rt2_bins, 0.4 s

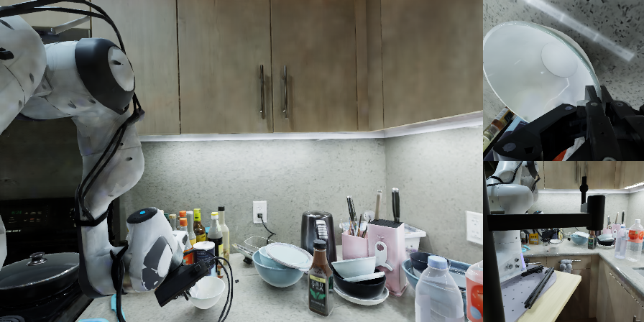R 598 136 66, 53 3 -85, -69 59 -41, 6. Camera -2 -307 477, 92 39 0, 39 -92 -2

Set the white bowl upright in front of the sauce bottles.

0 128 128 119 129 127 128 255
